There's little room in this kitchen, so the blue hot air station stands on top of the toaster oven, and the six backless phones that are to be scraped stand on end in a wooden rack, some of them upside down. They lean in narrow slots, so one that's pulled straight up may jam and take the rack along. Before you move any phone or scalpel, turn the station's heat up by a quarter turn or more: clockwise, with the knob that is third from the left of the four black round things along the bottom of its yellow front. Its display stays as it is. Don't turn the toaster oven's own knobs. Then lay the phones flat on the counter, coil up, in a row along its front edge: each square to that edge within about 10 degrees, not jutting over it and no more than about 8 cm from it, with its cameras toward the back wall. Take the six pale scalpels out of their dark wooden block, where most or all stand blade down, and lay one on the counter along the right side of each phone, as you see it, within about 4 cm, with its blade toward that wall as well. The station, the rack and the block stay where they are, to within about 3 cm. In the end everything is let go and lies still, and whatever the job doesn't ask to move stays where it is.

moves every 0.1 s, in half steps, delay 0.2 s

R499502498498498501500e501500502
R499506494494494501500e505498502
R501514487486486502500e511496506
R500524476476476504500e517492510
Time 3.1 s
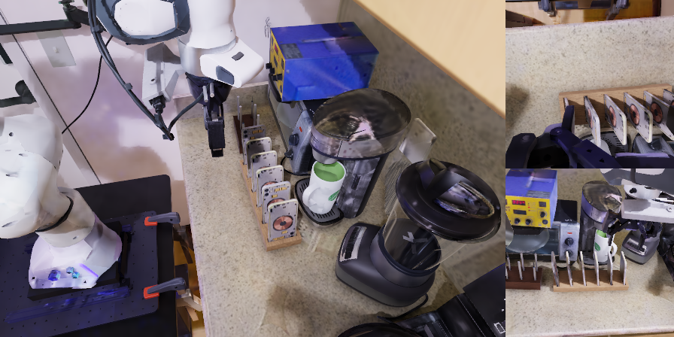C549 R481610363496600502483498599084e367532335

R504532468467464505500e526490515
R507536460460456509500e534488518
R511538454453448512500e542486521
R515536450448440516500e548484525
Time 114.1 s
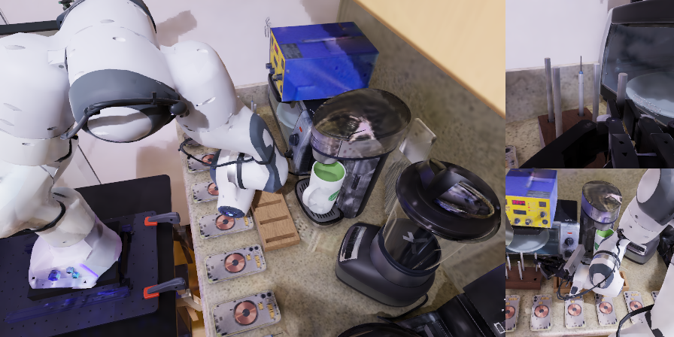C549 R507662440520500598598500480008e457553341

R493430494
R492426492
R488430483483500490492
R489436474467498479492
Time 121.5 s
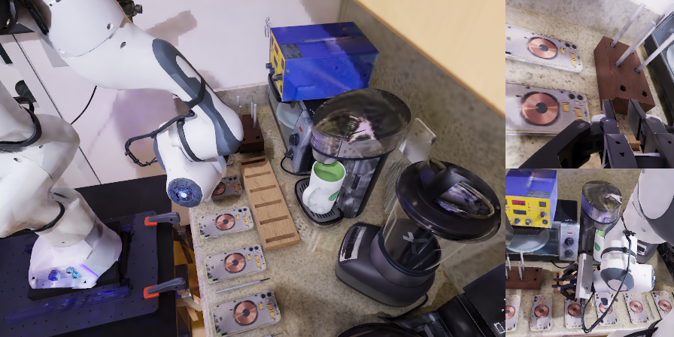C549 R482663415514548587590457509017e416529347

R542502593576522550500
R545502574563518540500
R548502562551516532500
R544498542535512520500
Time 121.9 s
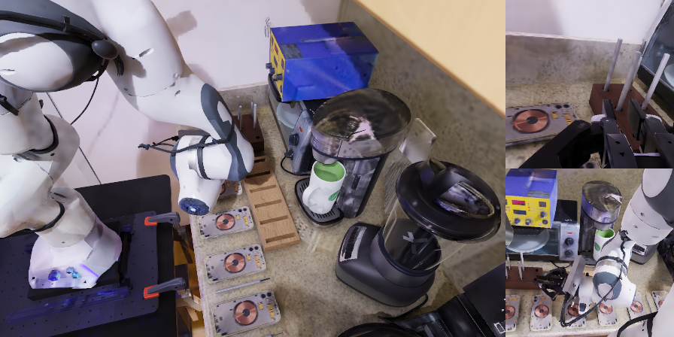C549 R482663432515520597598482489017e438538343

R538492527522510510500
R530486513515508504500
R525480507512508502500
R521478504511506500500
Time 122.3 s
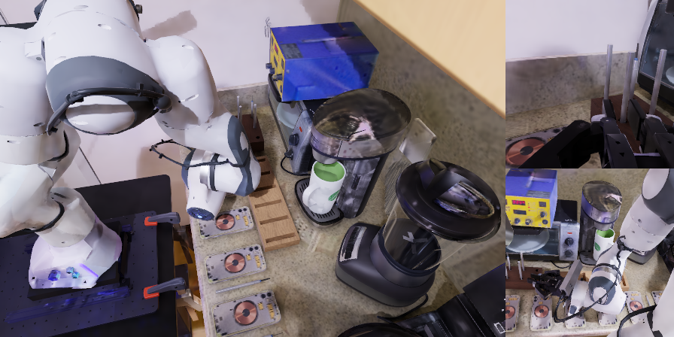C549 R485666439517505598599498483017e453549340

R520478502509506501500
R518484501506506499500
R512490502504504500500
R505494502
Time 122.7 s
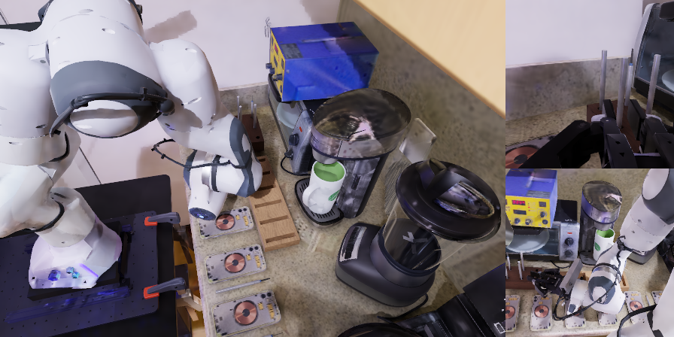C549 R488664439519502598598499481017e454550339

hold
hold
hold
hold
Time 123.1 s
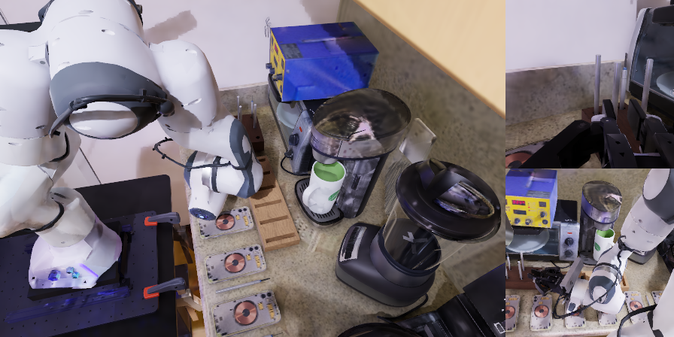C549 R489663439520500598598499480017e454550339

hold
hold
hold
R507502521500500500514
R514502542500500500514
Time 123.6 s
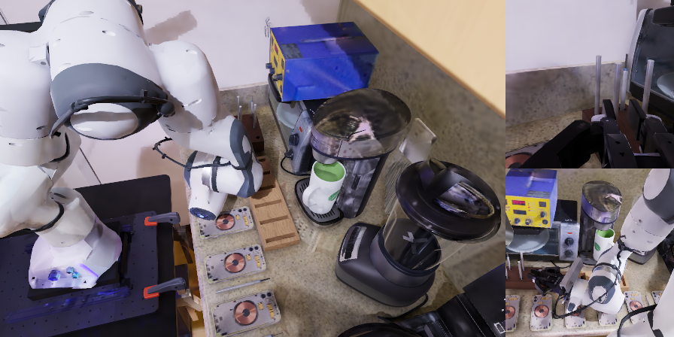C549 R489663440520500598598500480017e454551339

R517504554500500500512
R516508558
R511512552
R508514544493498499500
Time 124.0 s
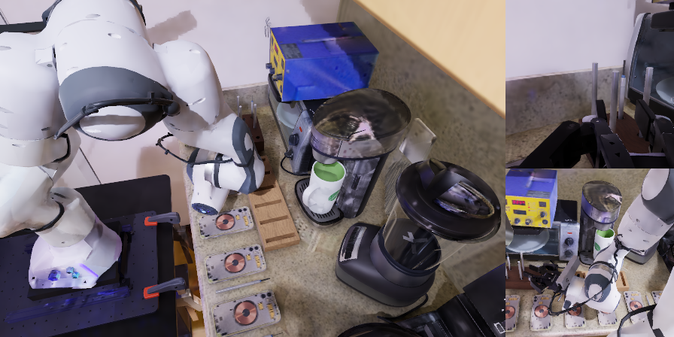C549 R491661444521498598598500479031e455552340

R505514533493498499500
R501514523493498499500
R499512513
R499514509
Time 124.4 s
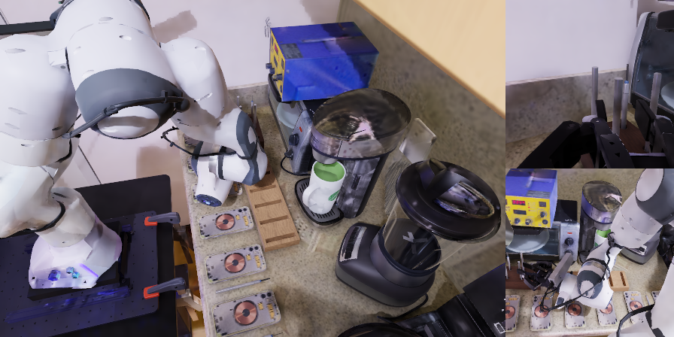C549 R492661450521498598598500479031e457553342

R498512505
R498512505
R496512506
R496512506
R498510505
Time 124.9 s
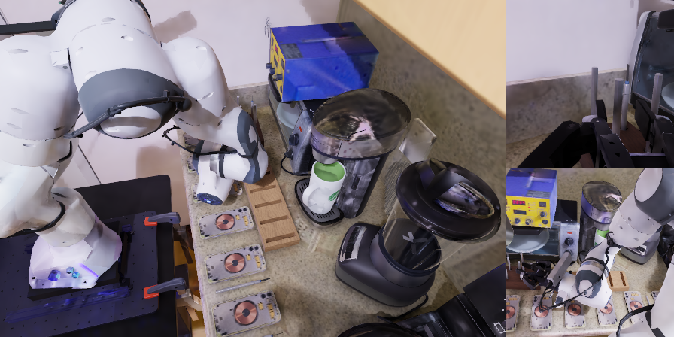C549 R493662451521499598598500479031e457554343

R497506503
hold
hold
R500502496
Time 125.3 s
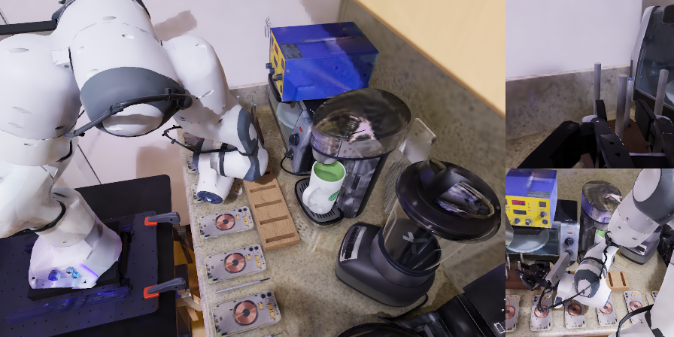C549 R492663452520500598598500480031e457554344

R502500495
R501500497
hold
hold
R499498498502500499469
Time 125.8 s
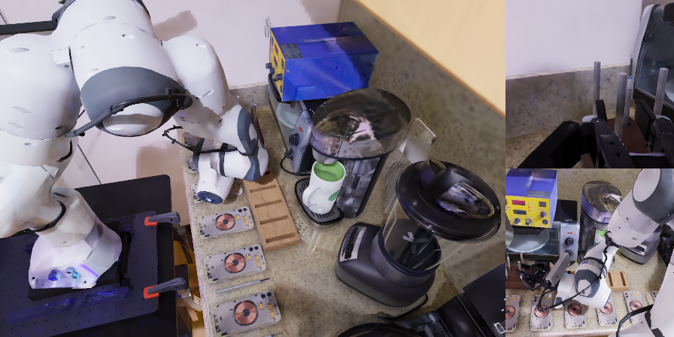C549 R492663452520501598598500480031e457554344

R499498498502500499469
R500498500502500499472
R498496501502500499481
R498496501502500499490
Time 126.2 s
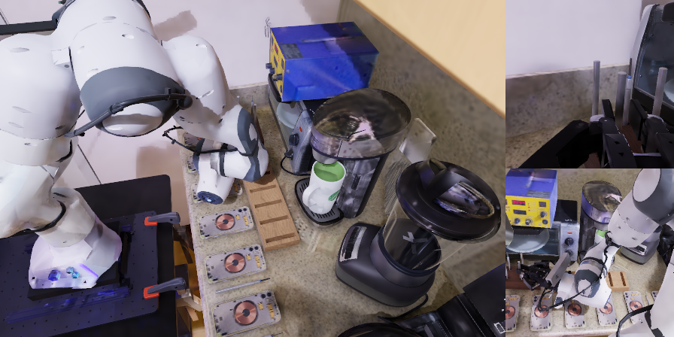C549 R493663451520501598598499480015e457554344

R498496501503500501492
R497488499503500501492
R499482498503500501492
R497472497
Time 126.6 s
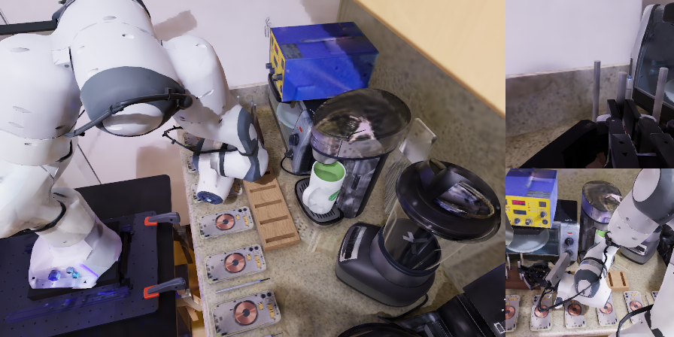C549 R492663452520501598598499480008e457554344

R496460495
R496444495
R493434494
R492424492
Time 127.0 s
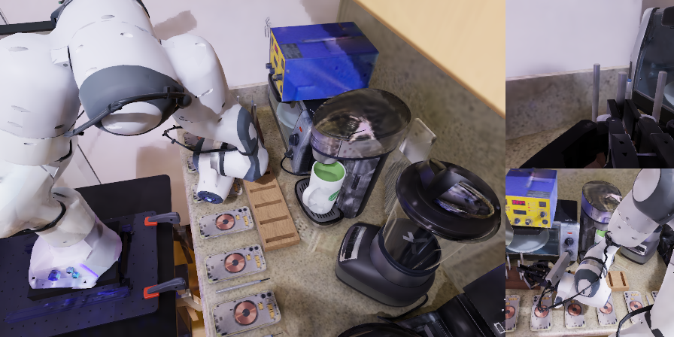C549 R493662452520500598598498480008e456553344

R491420489
R488424477482498493492
R486430467464498483492
R481448445443494470492
